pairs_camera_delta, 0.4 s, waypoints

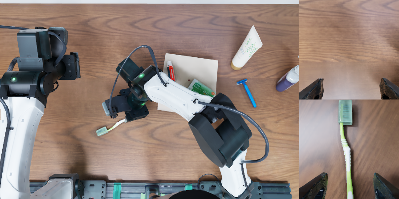R -85 50 863, -43 49 76, -41 -85 31, 50. L -237 -111 717, 1 -35 94, 100 1 -1, 61. Camera 895, 0 -33 -94

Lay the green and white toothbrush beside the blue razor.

R: position x=-17 y=+28 z=+43 rotation rx=+0.6 ry=-2.3 rz=-1.9 grip=+1 | L: position x=+0 y=+0 z=+0 grip=-1
